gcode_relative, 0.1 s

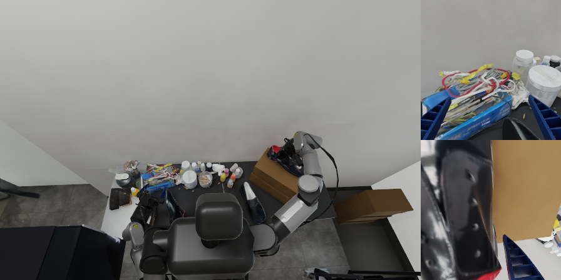R 483 -436 276, 18 20 -96, -66 75 4, 28. L 340 311 195, 92 -28 -26, -29 -96 0, 102. Camera -86 12 1352, 55 -3 -84, -4 -100 1

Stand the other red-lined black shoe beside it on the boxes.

T1 G91 G1 X-1.9 Y-2.5 Z12.7 A0.0 B0.0 C0.0 S28.9
